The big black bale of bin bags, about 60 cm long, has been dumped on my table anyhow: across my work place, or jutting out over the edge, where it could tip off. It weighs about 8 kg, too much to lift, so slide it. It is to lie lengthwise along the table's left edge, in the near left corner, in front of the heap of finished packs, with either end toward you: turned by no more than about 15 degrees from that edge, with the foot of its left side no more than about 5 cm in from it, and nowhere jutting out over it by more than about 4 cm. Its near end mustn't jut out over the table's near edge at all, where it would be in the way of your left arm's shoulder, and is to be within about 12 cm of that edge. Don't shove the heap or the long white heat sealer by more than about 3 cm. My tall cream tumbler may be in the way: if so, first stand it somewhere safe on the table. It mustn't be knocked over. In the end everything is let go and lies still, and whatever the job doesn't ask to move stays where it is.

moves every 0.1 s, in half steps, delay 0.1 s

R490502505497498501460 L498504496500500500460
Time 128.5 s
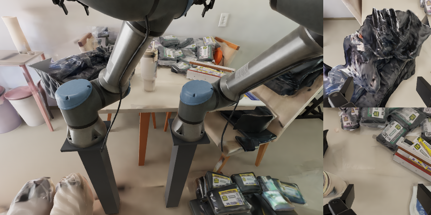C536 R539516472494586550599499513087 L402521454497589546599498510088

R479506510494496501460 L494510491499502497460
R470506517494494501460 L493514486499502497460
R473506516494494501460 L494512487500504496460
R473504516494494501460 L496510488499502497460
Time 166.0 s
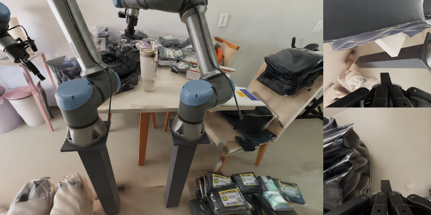C536 R440568544476597494523512597000 L350592427562576481552443437000

R533494500500494504500 L478500512498512503500
R533494500501492506500 L476498511499512502500
R532494499501492506500 L478500512499512502500
R529494500500492504500 L482500510497508501500
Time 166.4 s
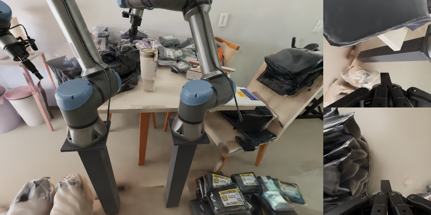C536 R446568544473596493518512598000 L346592429559577476548443434000

R527494496501494503500 L484500511497508501500
R529496495501494503500 L484500511497510501500
R532496495501494506500 L481500514496512502500
R534496496501492506500 L481502514496512502500
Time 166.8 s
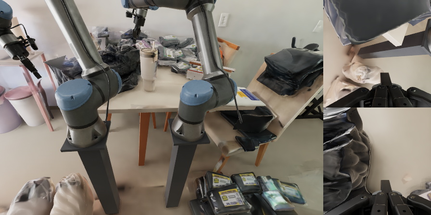C536 R451567544471595492513512598000 L342592431556577472545442432000

R534496496501492506500 L481500514496512502500
R532496495501492506500 L482502512497512501500
R532494495501492506500 L483500515497512501500
R525494495501494503500 L488502511499508502500
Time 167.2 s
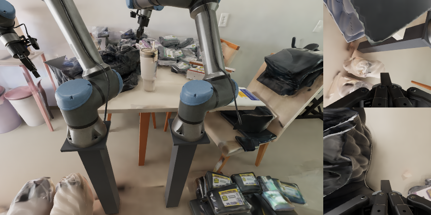C536 R457567543468594491508513599000 L339592433553578466541441430000

R527496496501494503500 L487500513497508501500
R526498493501494503500 L487502513497510501500
R533498490501492506500 L485500516496512500500
R533498490501492506500 L487502516496512502500
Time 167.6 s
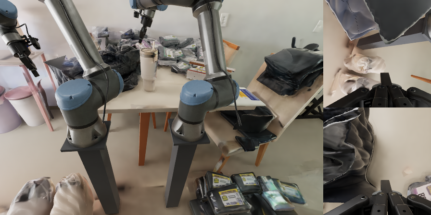C536 R462567542467594490504512599000 L336592435551577462537440429000

R534498491501494506500 L485502516494512501500
R531498492501494506500 L486502517494512501500
R533498490503494507500 L485502516496512500500
R520498494502494504500 L492502512497508501500
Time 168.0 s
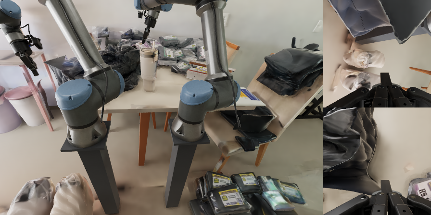C536 R468567541464593489499512599000 L333592438547577456532439428000

R522500492502494504500 L492502512497508501500
R521502490501494503500 L493502515496510500500
R530506486501492506500 L490502520496512500500
R529502488501492506500 L490502520496512500500
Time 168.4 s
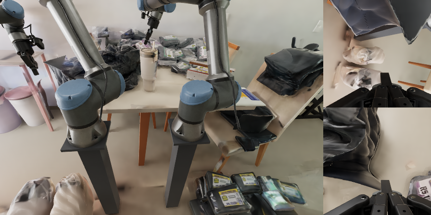C536 R472568539462592488495511599000 L331593441544576452528437427000

R531502489503492507500 L491502521496512500500
R530502486501492506500 L491502521494514498500
R524502489502494504500 L492502516496510500500
R521508490502494504500 L495502518496510500500
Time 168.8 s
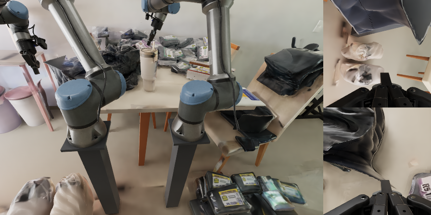C536 R477569537460591487490510599000 L330593444540574446522435427000

R520512487501494506500 L499502521494512501500
R524516485503492507500 L500502526493514500500
R524516485503490507500 L498502525491514499500
R523516486503490507500 L497504527492512497500
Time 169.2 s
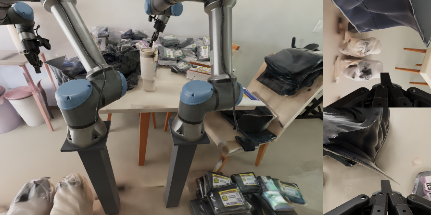C536 R481571535457589486485509599000 L329593448536572441517433428000

R520514487501492506500 L499504523494512498500
R515518488501494506500 L502504523494512498500
R510524488502494504500 L506502523494512498500
R508528488503492507500 L507504526492512497500
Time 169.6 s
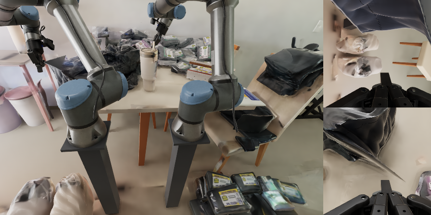C536 R484575533455588484480507598000 L329594452532569435511429430000

R508530488503492507500 L509504527494510498500
R508528488503492507500 L507504526492510497500
R508532488501494506500 L509504527494512498500
R507528490501494503500 L506504523494510498500
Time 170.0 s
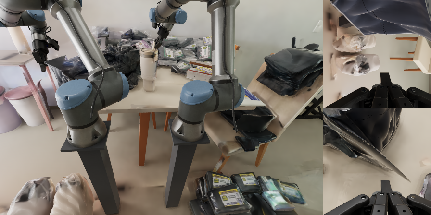C536 R486580531452586484475504597000 L330594457528566431506426433000

R503530492501494503500 L510502521494510498500
R498530492502494504500 L510502518494508498500
R497534491501494506500 L513502520494508498500
R497530493501496506500 L511504519495506497500
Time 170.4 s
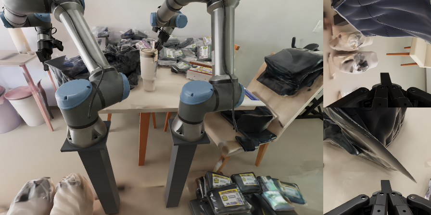C536 R486585529451585483471503596000 L331595461525563427501424435000

R497528493 L512502518495506497500
R497526493501496503500 L510504514497506498500
R497524493 L509502513496506500500
R496522495501494503500 L509502513496506500500
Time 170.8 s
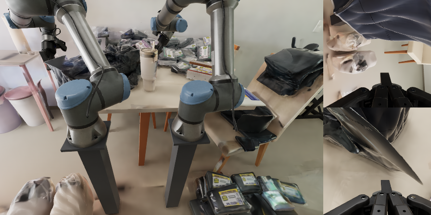C536 R486590528449584482469502595000 L333595464523561424498422437000

R498520496 L509502513496504500500
R498514496 L506502509
R497512498 L504502505
R497510498502498501500 L506500502498502499500
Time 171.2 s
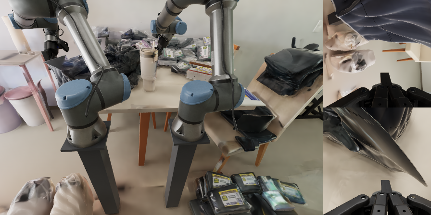C536 R485593528449584481467501594000 L334595466521559422497421439000

R494512498 L509502501
R494512498 L509502501
R492512497 L509502501
R494510498 L508502503498502499500
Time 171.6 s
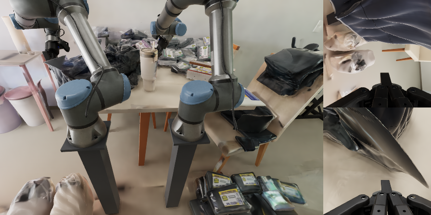C536 R485595528449584482466500594000 L335595466521559422496421439000

R494510498 L508502503
R496508500 L506500502
R494506498 L504500500
R495506497499498502500 L504500500
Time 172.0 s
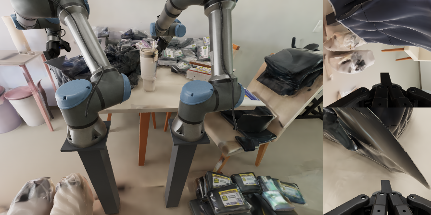C536 R484596528449584482466500594000 L336595466520558421495420440000

R495508497 L506500502
R497508498 L506500502498502499500
R497504501 L506500502
R497504501 L504500500
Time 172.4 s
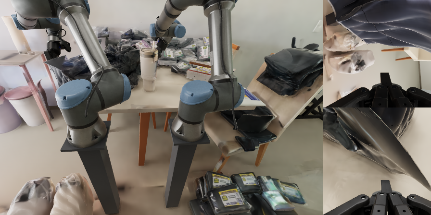C536 R483597528448583481466500594000 L337595466520558421494420440000

R496506500 L504500500
R496506500 L504500500
R496506500 L504500500
R497506498 L504500500
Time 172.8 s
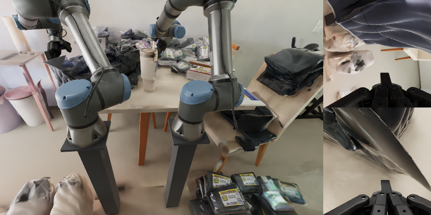C536 R483598528448583481466500594000 L337595466520558421494420440000

R497506498502498501500 L506500502
R497506498 L504500500
R497504498
hold
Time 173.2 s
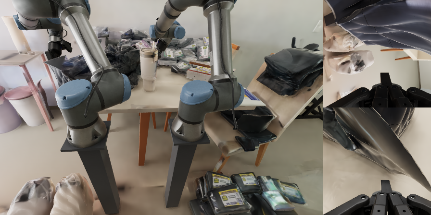C536 R483599528448583481465499594000 L338596467520557421494420441000

hold
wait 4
R489502495 L511502502
R479504491 L522506502
R481504493 L521504501
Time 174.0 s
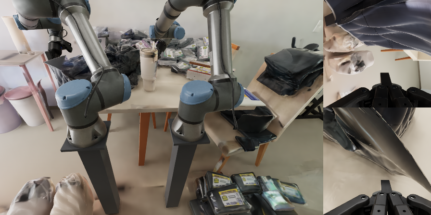C536 R481599527448583481465500594000 L339596467520558421494420440000

R486500496 L516504501
R485500497 L514502500
R486500500 L514502497
R490498508 L508498491
